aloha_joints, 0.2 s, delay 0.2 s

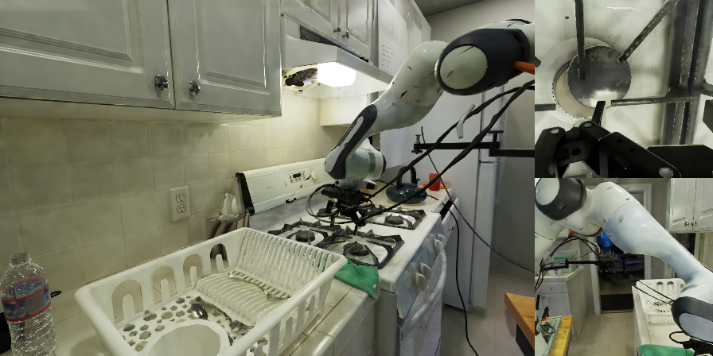R joints -13 43 -26 -99 32 142 49, 564 -407 38, 13 -4 -99, 96 -24 13, 89. Camera 397 534 385, 44 -88 -15, -89 -45 -3
[-0.223, 0.744, -0.460, -1.723, 0.560, 2.480, 0.847, 1.00]

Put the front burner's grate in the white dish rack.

[-0.229, 0.776, -0.445, -1.716, 0.579, 2.502, 0.838, 1.00]
